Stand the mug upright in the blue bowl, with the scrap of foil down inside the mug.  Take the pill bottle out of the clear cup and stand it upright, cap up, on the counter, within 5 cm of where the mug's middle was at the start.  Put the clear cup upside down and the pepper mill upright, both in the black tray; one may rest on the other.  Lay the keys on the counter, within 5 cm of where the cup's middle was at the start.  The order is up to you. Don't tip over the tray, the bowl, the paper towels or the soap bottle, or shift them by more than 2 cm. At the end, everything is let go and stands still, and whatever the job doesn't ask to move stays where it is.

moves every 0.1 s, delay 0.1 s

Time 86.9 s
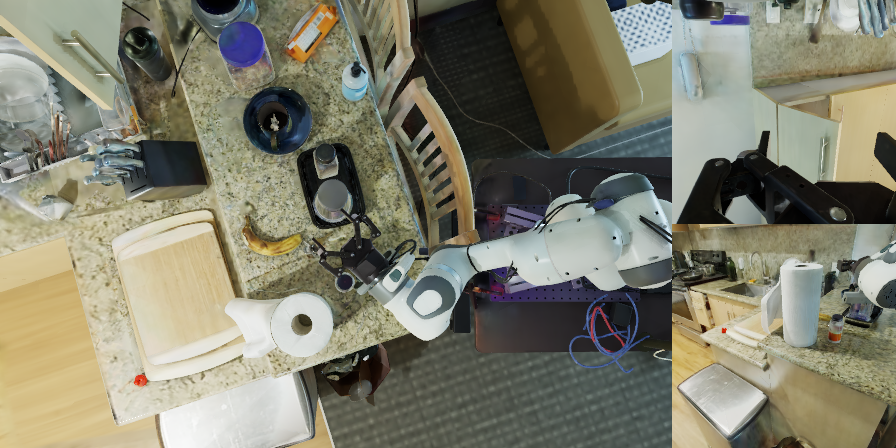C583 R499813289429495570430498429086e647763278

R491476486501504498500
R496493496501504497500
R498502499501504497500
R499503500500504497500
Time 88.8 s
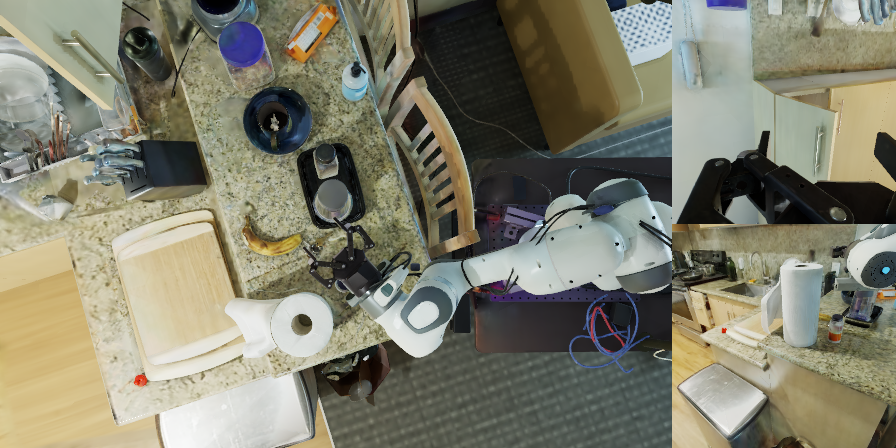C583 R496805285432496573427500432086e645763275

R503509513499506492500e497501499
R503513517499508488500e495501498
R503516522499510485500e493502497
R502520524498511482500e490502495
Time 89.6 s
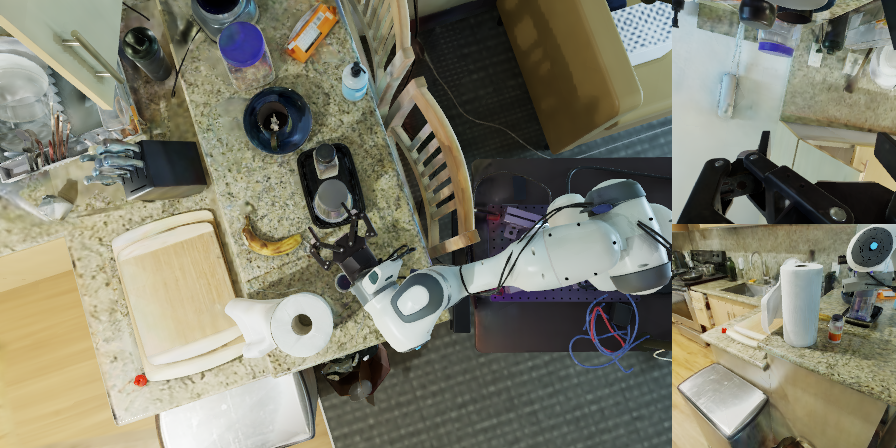C583 R500815297448519584419521445086e643764275

R503534519491508472500e481506492
R503535515489507471500e480506493
R503535511487504470500e479507493
R501535506485502470500e479507493
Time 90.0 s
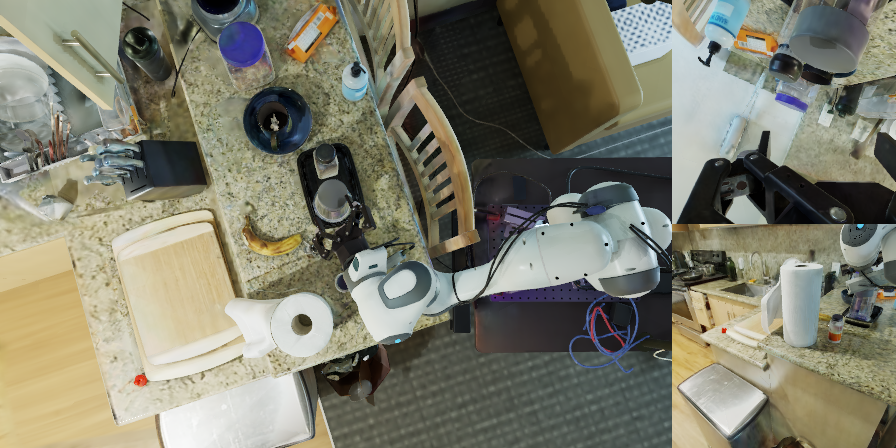C583 R504826302466541585423539450086e639765274

R499535501483499471500e478508494
R497534496481497473500e477508494
R494532492479494475500e477509495
R491529487478492477500e477509495
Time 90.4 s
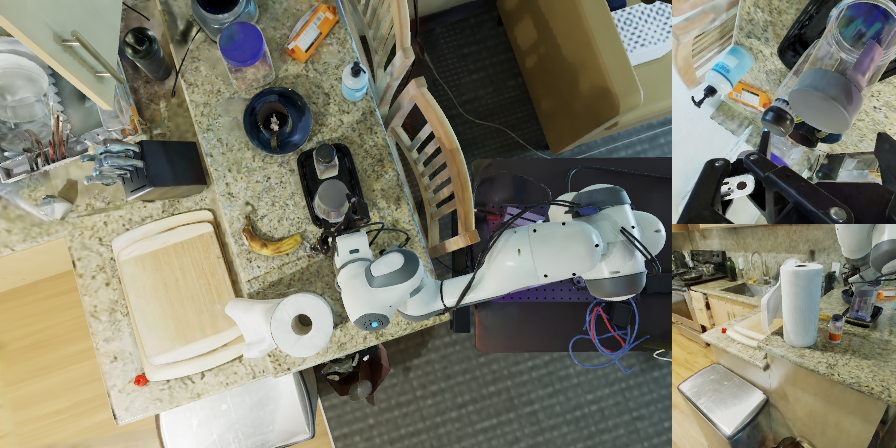C583 R508837302483565574437551441086e634766273

R488526483477490480500e477509496
R485522481477488482500e477510496
R482519480477487485500e478510497
R480516479477486488500e479510497
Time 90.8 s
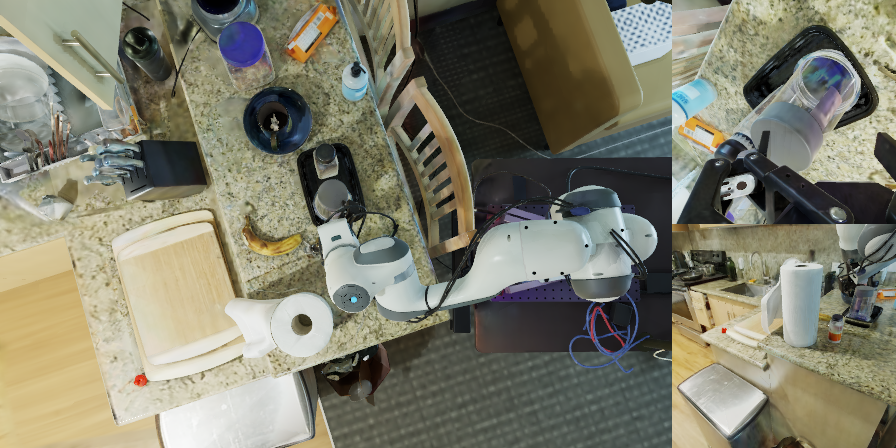C583 R507845296494584554456546423086e629768272

R478512478478485491500e480510498
R476509478479485494500e481509498
R475505479480485497500e482509498
R475503481482486499500e483509499
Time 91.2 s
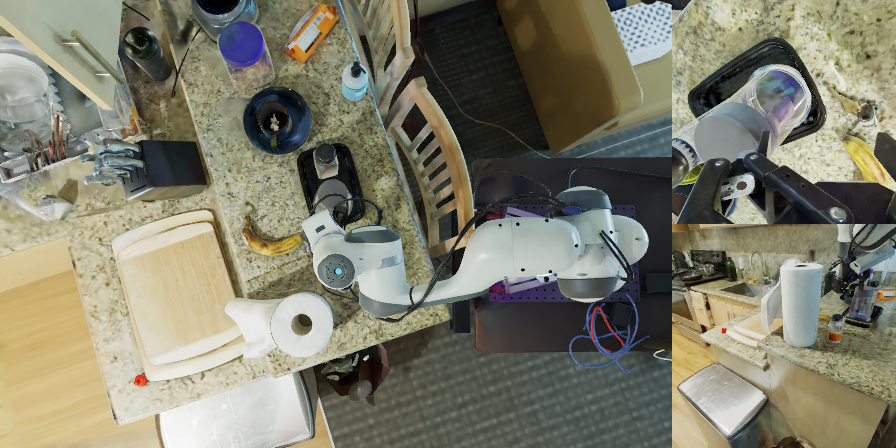C583 R504850288498595530473529408086e625770272

R475500483484487500500e484509499
R476499486486489501500e485508499
R477498488488491502500e486508499
R480498492491493503500e488507499
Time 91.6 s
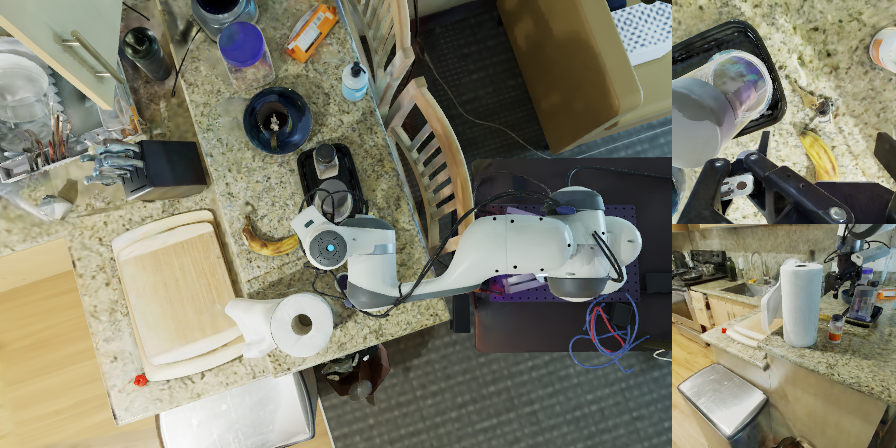C583 R499850281496599511487511401086e622772272

R483498495493494503500e490506499
R486498498496497502500e492505499
R489499501e493504499
R490499504
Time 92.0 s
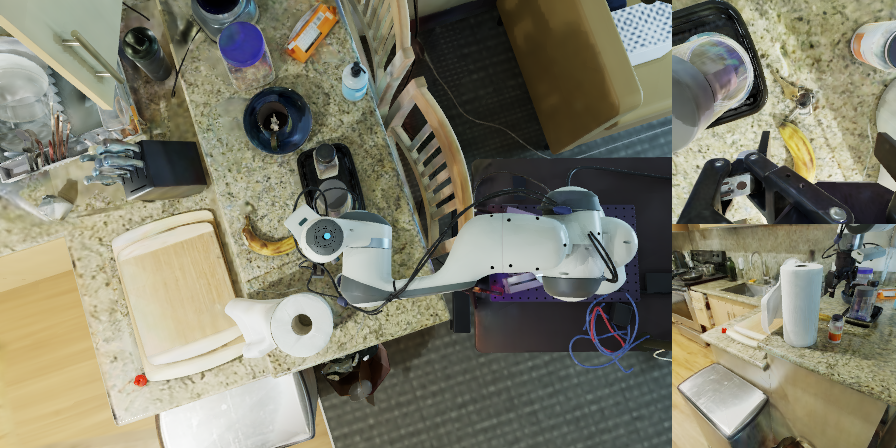C583 R496849278494600503494503400086e620773273

R492500504
R493500504
R494500504
R495500504
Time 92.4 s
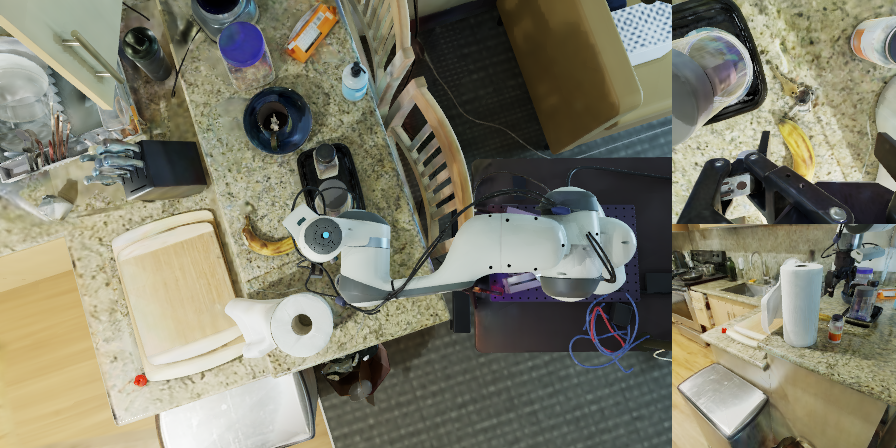C583 R495849278494600503494502400086e619773272

R496500503
R498500502
hold
hold
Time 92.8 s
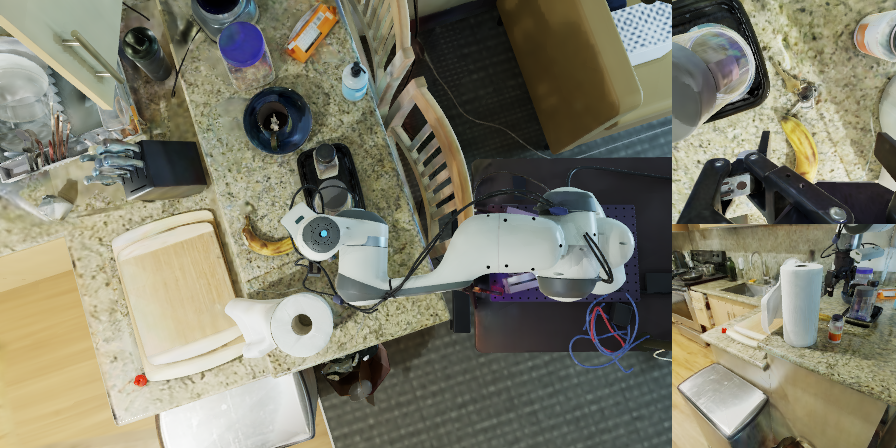C583 R494849279494600503494502400086e618774272

hold
hold
R500515499500500501465
R500530499500500501465
R501540499500499501467
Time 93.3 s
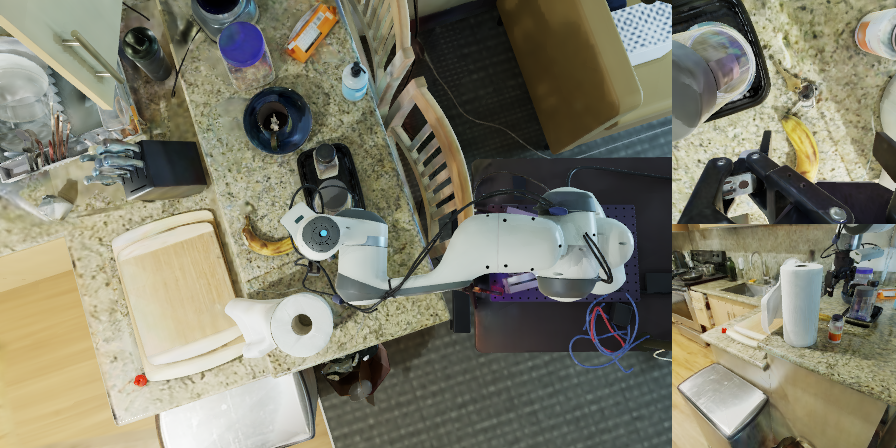C583 R493850279493600503493502400079e618774272

R502548499500499500477
R503550499500499500486
R504547498499498500495
R504544498
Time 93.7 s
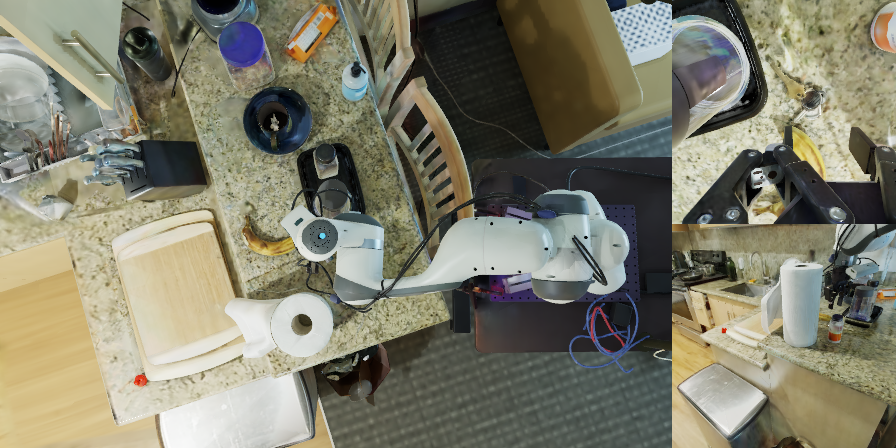C583 R492864280493600503493503400051e615776271

R504542498
R504536498
R504531497
R505524497
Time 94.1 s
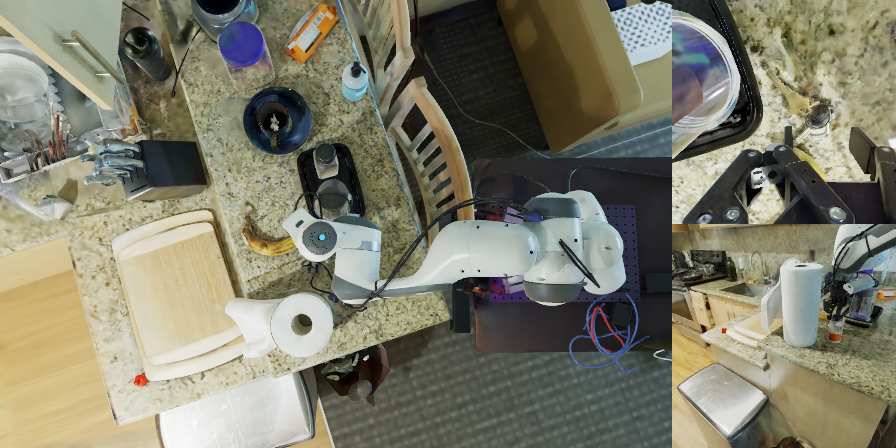C583 R492876280493600503493503400051e612778270

R505519497
R505514497
R504512497
R504510497
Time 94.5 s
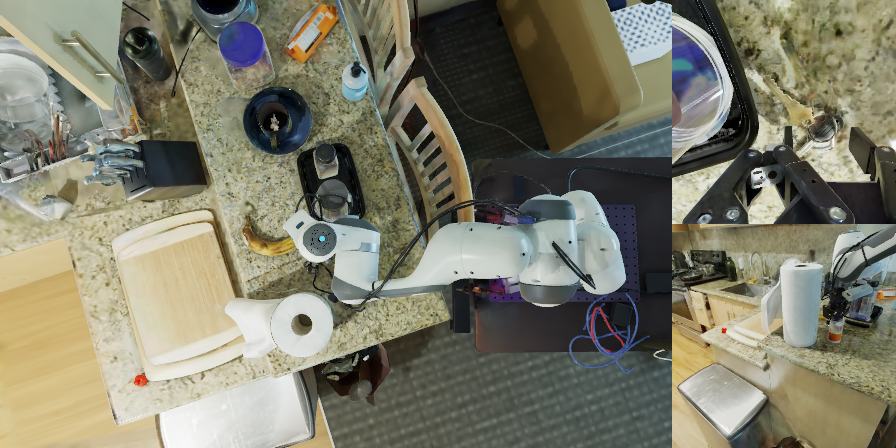C583 R492882280493600503493503400051e611779270

R504509497
R505506497
R505504497
R505503497499498501460
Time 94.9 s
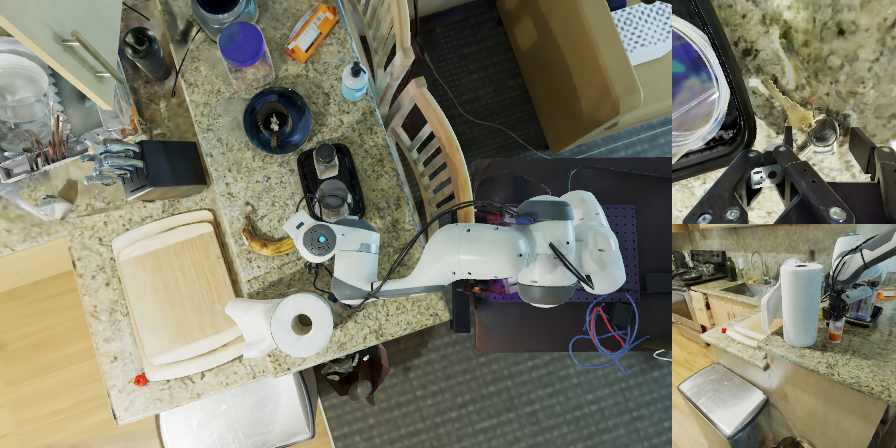C583 R492883280493600503493503400051e610780270

R505502497499498501460
R505503497499498501460
R506502497499498500460
R508505498499499499467
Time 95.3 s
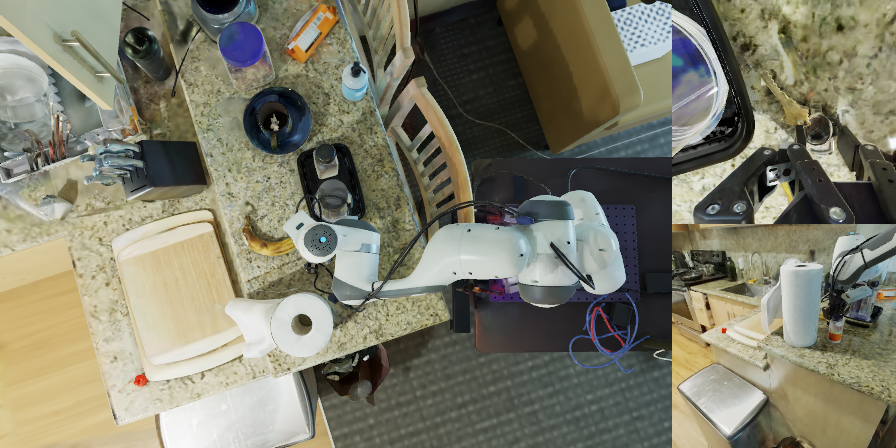C583 R491883280491600503494503400032e611780270

R508505499499499499467
R507505499500500499467
R506505499
R505505499
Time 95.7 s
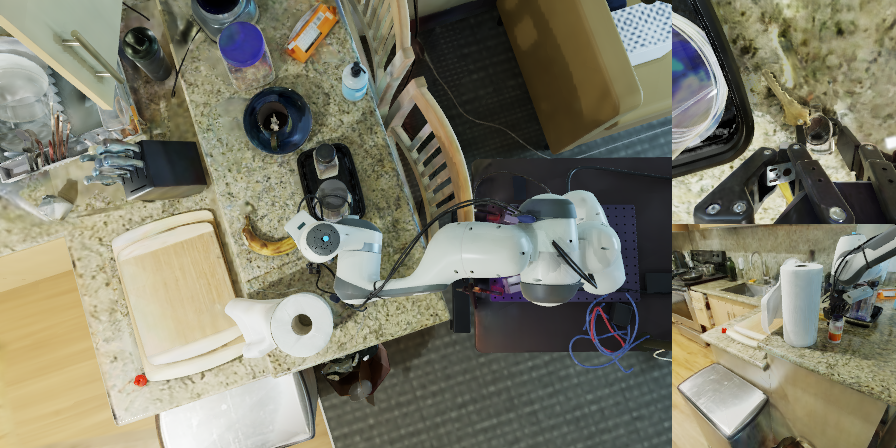C583 R492883280491600502495502400032e611779270

R504505500
R504505500
R503495500
R503485500
R503465500
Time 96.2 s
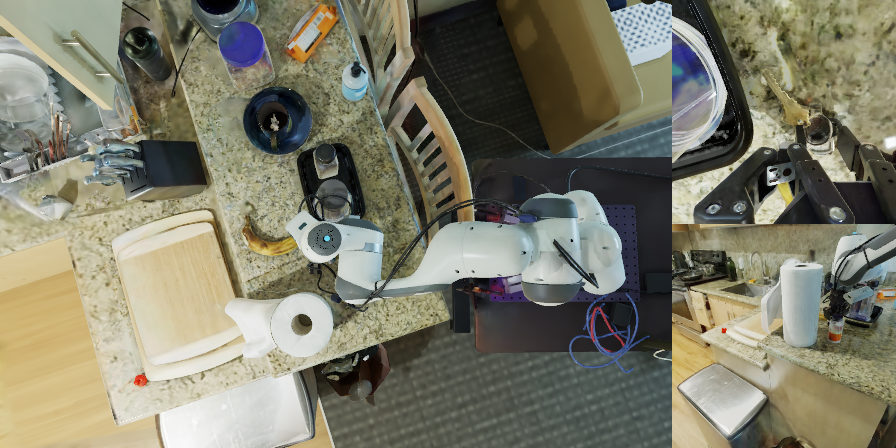C583 R492883279491600502495502400032e612778270

R502445501
R500447501
R498455503
R497471505
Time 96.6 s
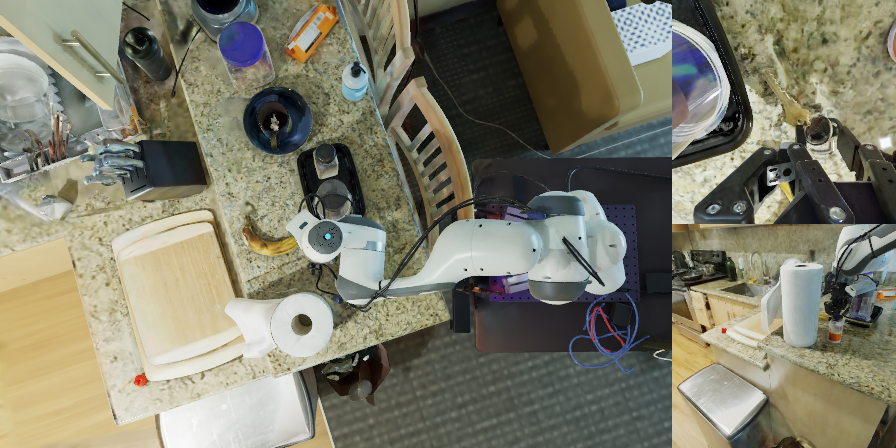C583 R494875278491600500495500400032e615776271

R496482506503501499490
R495486507503501499490
R495487507503501499490
R494487506503501500490
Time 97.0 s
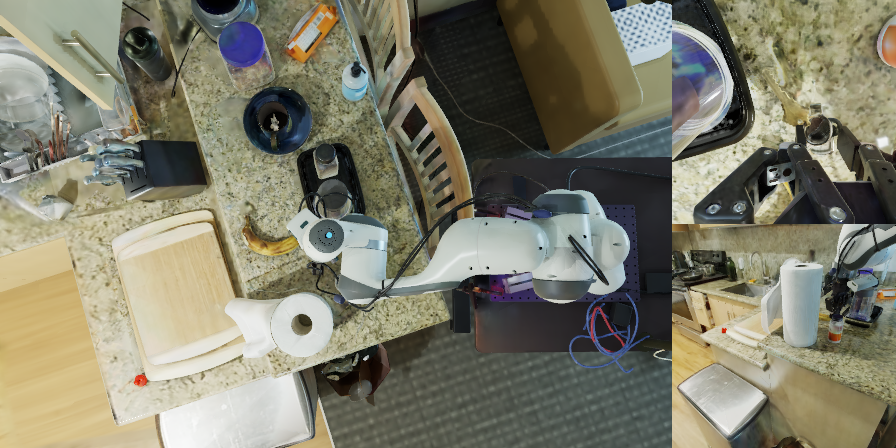C583 R494872278492600500496500400032e616775272

R495491504
R496496502
R498500500
R498502499
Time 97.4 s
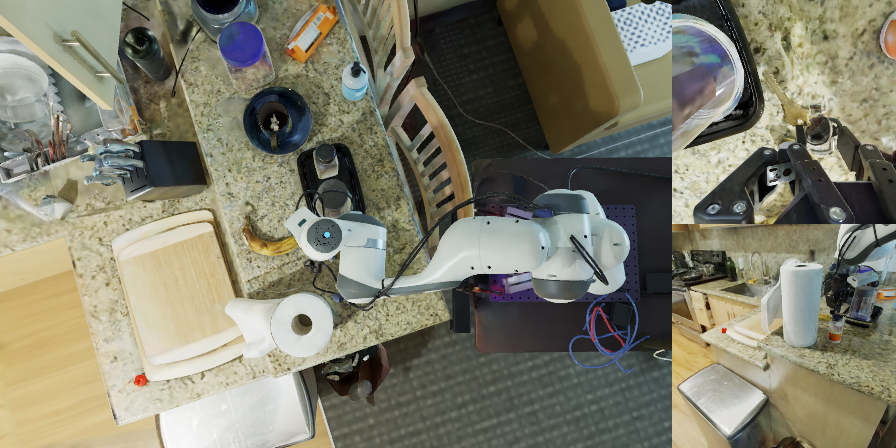C583 R493868280492600502495501400032e616775272

R499503499
R499502499
hold
hold
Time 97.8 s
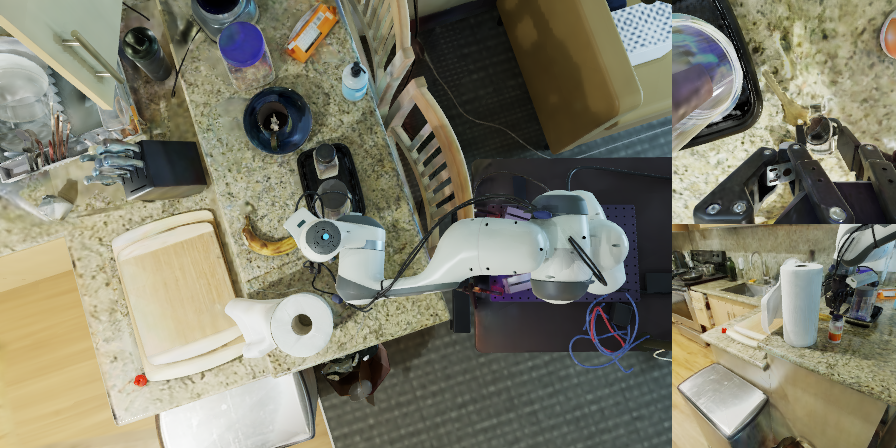C583 R493869279492600502495502400032e616776271

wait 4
R514496496499496501490
R528491493498493503490
R537489491498490504490
R548487489497487505490
R554487487497485505490
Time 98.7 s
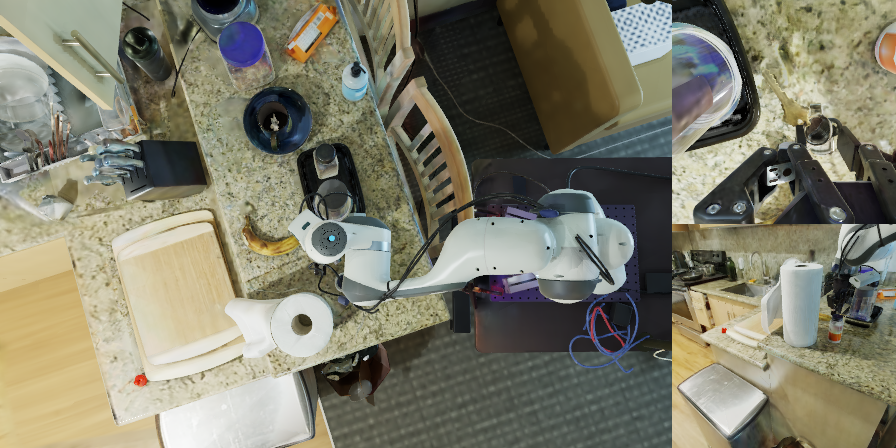C583 R496868278492600502498502400032e618774272

R559489486497483505490
R549492488498486505490
R549495486498486504490
R550498484498486504490
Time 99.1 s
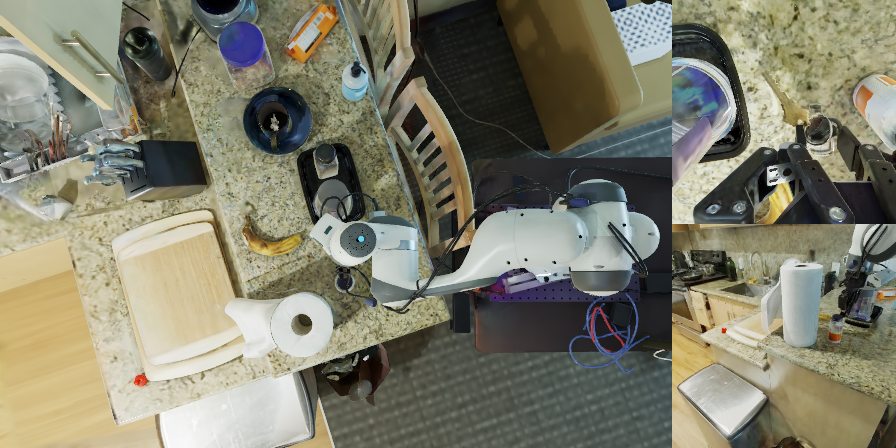C583 R510864275489599500511501401032e633767275

R553500482499485504490
R543500485499488504490
R544501483499488504490
R546502481499487504490
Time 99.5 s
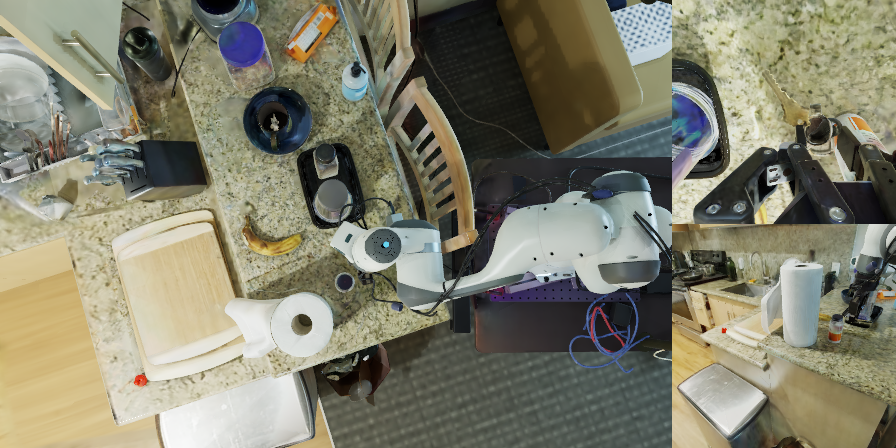C583 R521864271489599499521501402032e643764279

R550504479499486504490
R541503482498488504490
R542505482499488503490
R543507481499487503490
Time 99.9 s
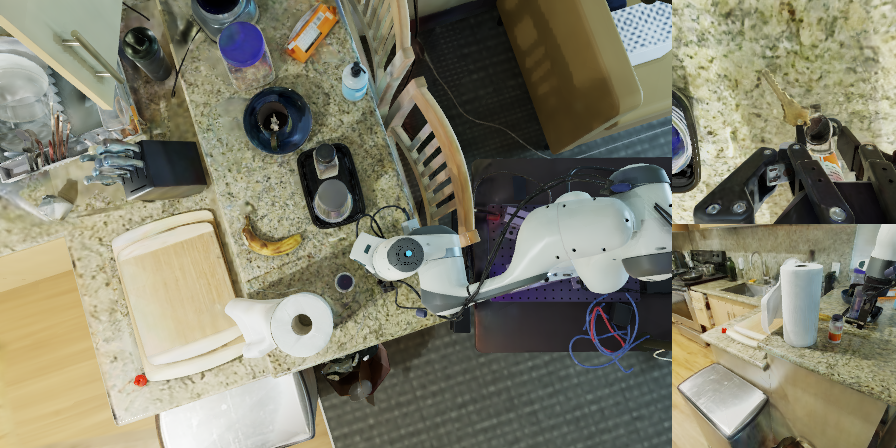C583 R532865266489599498530501405032e652762282

R547509478499485503490
R538507481499488503490
R539509481499487503490
R540511480500486503490
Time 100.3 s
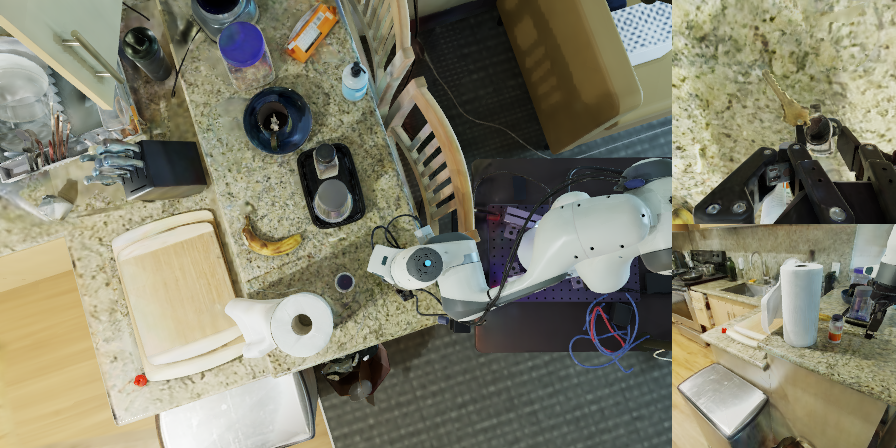C583 R543868260491600497540501408032e660762285

R540513479500485503490
R539516478500483502490
R538518479500481501490
R529520485500483501490
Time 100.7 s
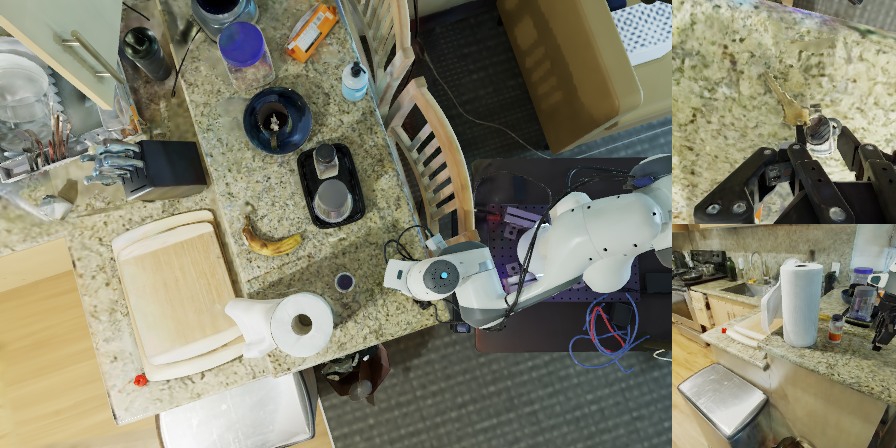C583 R553872254492600497551502414032e665762287

R520521490500485501490
R511520495500490502490
R506518498499493502490
R503516499499495502490
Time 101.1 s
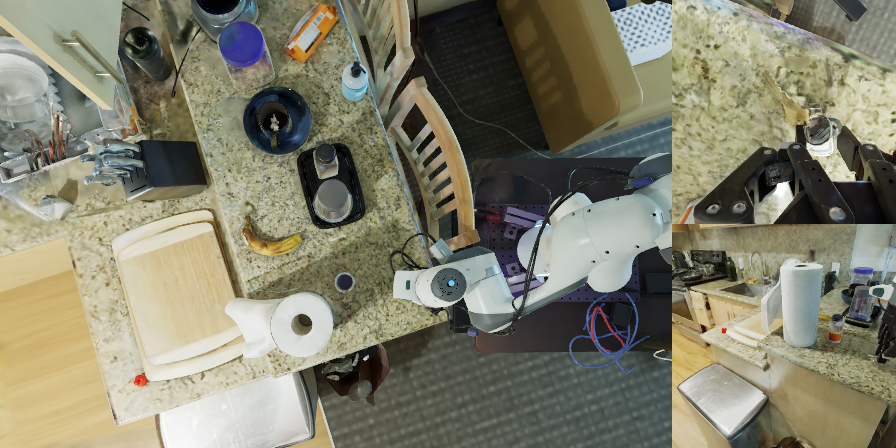C583 R559877251495600497560501420032e666762287

R501515499499496502490
R500513499499496503490
R500511499499497503490
R501509499499497502490
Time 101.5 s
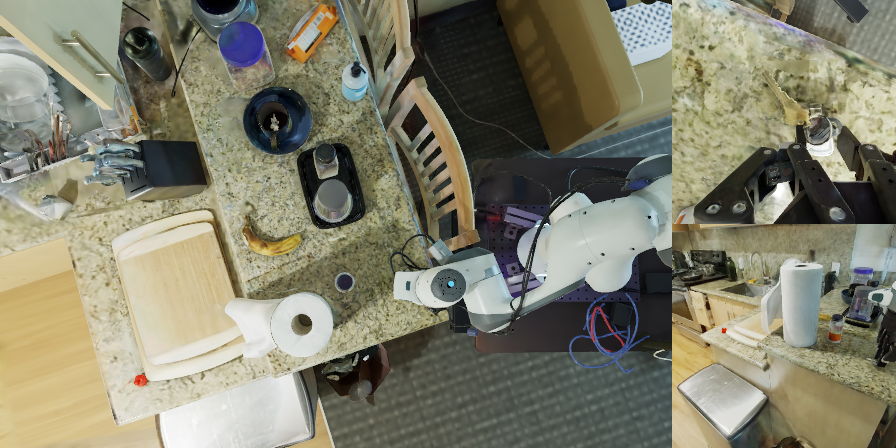C583 R559880251494600498561502421032e665762287

R501507500499497502490
R501505499499497502527
R500504499499497502527
R500504499499497503527
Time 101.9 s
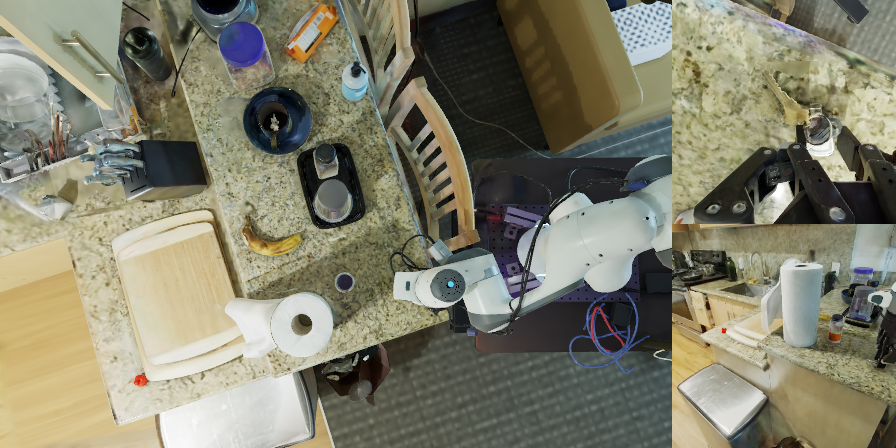C583 R559881251495600498561502421035e664762286

R500504499499497503521
R502504500499498502513
R502503500
R502501501
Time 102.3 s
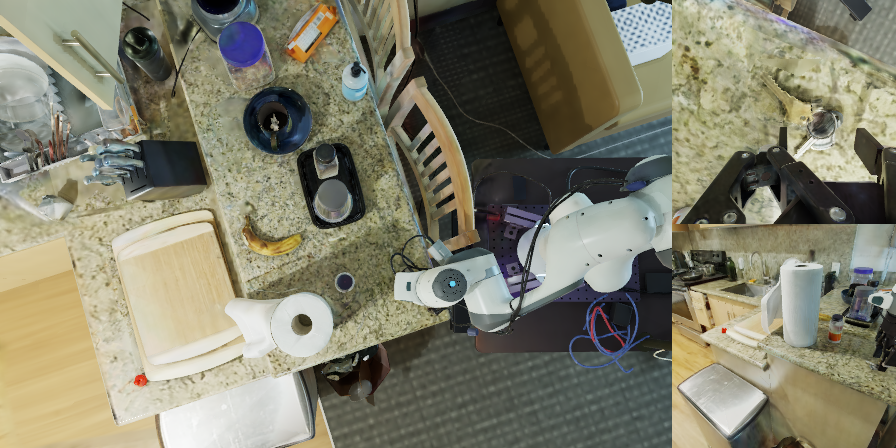C583 R559882250493600497563502422059e664762286

hold
R501498501
R501498501
R501498501
R501498501
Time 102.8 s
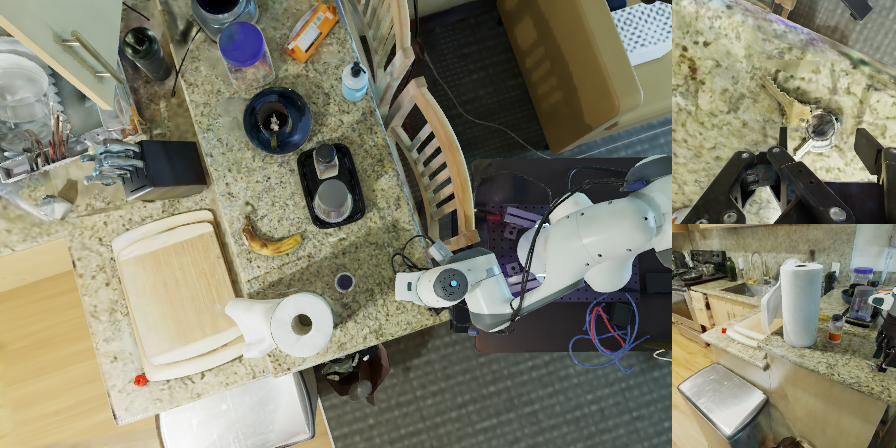C583 R559882250492600497563502423059e664762286

hold
R501491501
R501483501
R502467501
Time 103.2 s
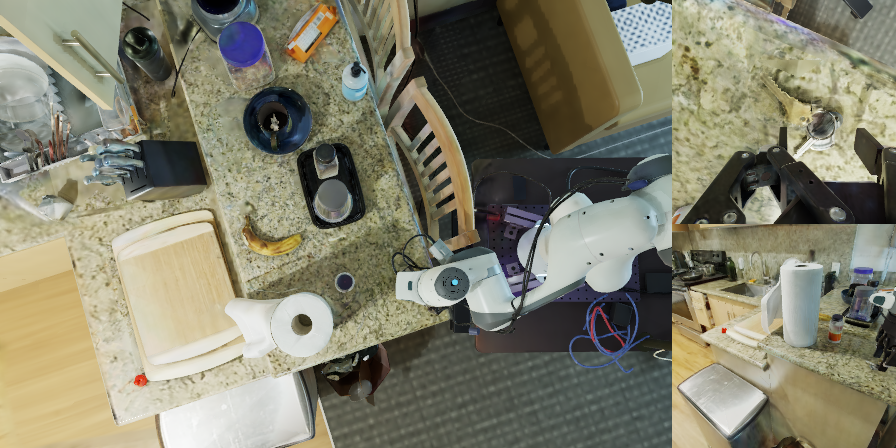C583 R559881251491600496563503422059e666762287

R504453502
R504441502
R504434502
R504451502
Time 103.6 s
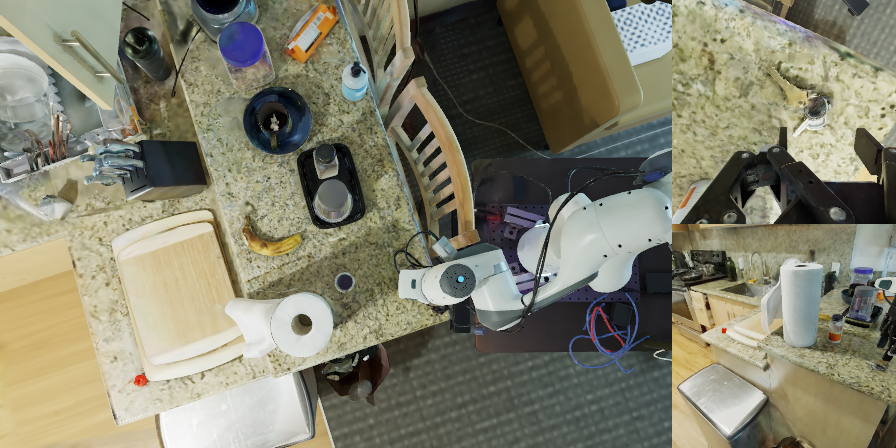C583 R559869251491599495563502422059e672763290

R503471501
R502489501502500497500
R501498501503500497500
R501500500503500497500
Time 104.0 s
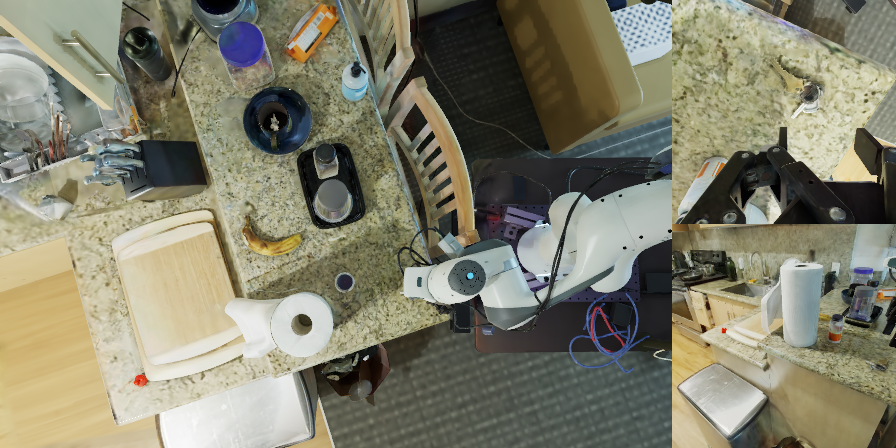C583 R560859251490599494563502423059e677765293

R500500500503500497500
R499499500502500498500
R497499500
R497500500
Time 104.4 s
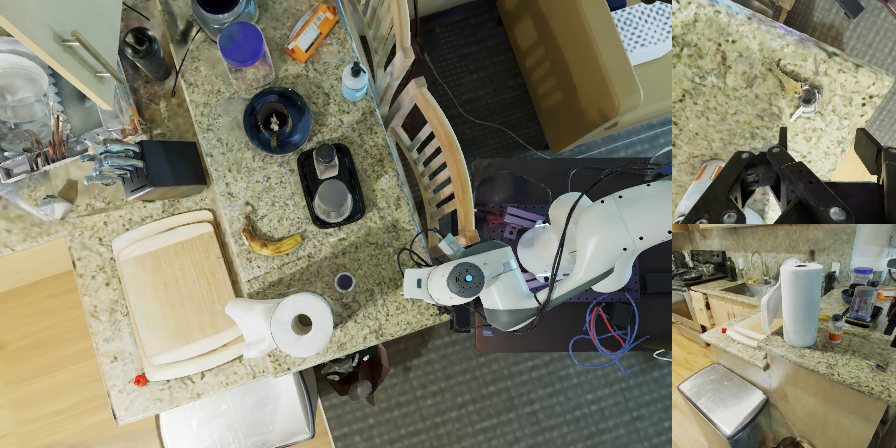C583 R561859251492600496564502423059e677764292

R498500500
hold
hold
hold
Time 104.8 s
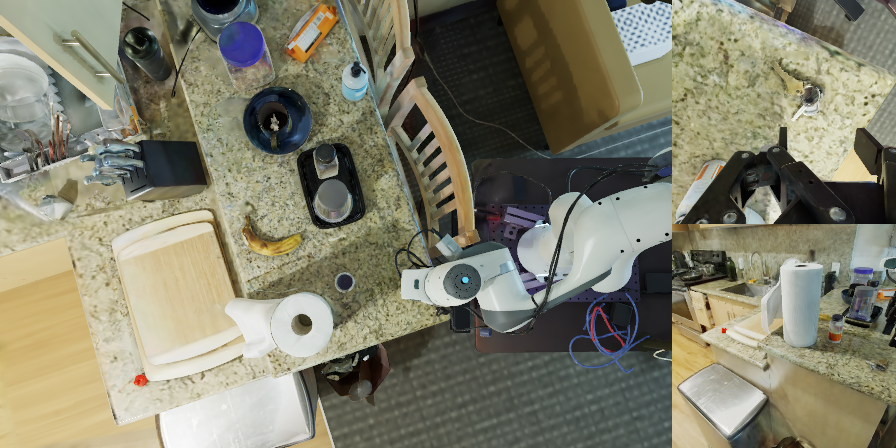C583 R560859251492600496564502423059e675764292

hold
hold
hold
hold
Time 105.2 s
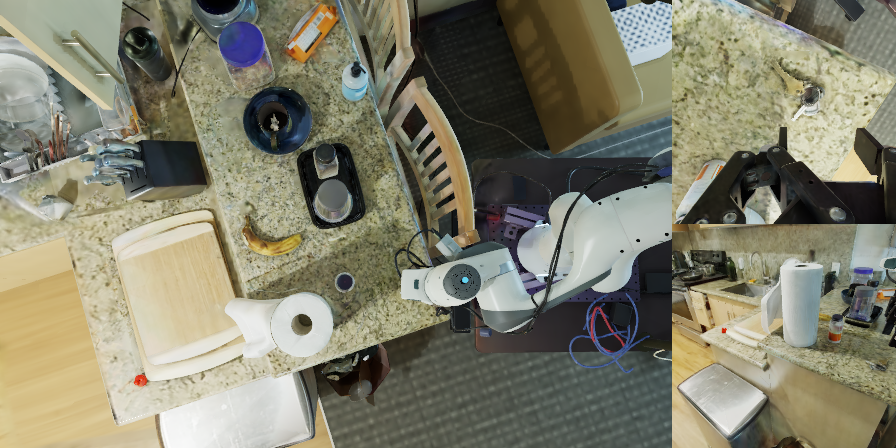C583 R560859251492600496564502423059e675764292

hold
hold
hold
hold
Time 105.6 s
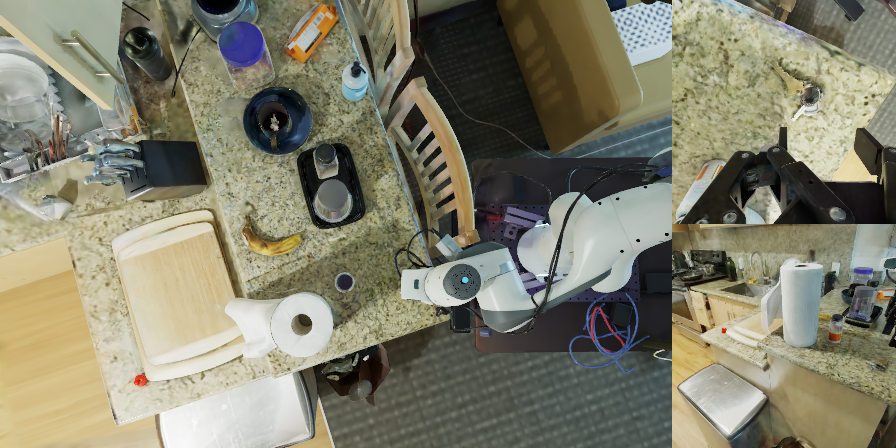C583 R560859251492600496564502423059e675764292

hold
hold
hold
hold
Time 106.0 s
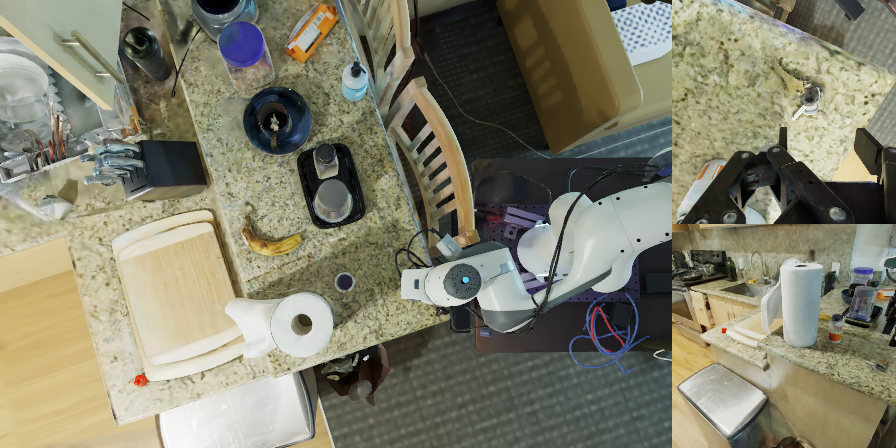C583 R560859251492600496564502423059e675764292

done
